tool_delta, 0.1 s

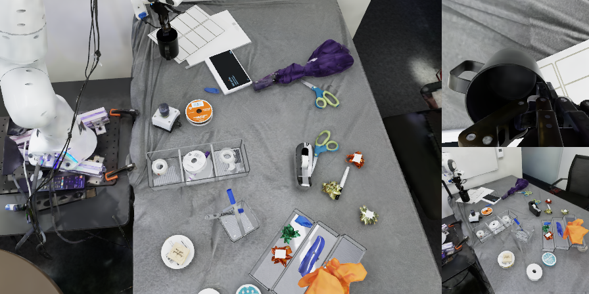R -213 952 985, -4 100 -1, -30 0 95, 4. Camera 1071, 0 89 45, 100 0 0

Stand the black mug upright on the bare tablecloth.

R558450499501496501496
